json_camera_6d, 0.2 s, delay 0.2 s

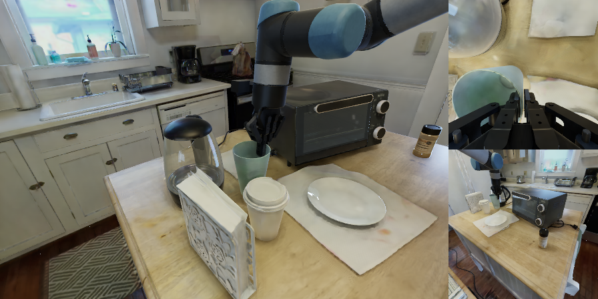R 95 -2 539, -4 92 40, 75 -24 61, 5. Camera 400, -6 -88 -47
{"arm": {"position": [0.095, -0.002, 0.539], "rotation": [-0.656, -0.322, 0.683, 0.754, -0.236, 0.613], "gripper": 0.005}}

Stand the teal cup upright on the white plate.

{"arm": {"position": [0.204, -0.026, 0.530], "rotation": [-0.846, -0.204, 0.492, 0.533, -0.324, 0.782], "gripper": 0.000}}
